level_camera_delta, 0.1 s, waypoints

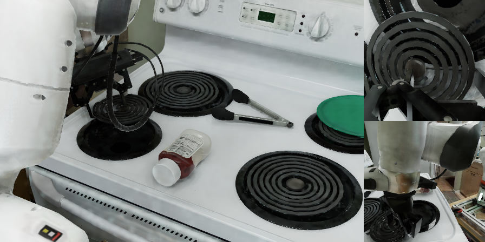R -179 678 1133, 18 98 7, -93 19 -33, 80. Camera 687, 0 53 85, 100 0 0

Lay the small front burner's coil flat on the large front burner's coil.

R518496506502500494499
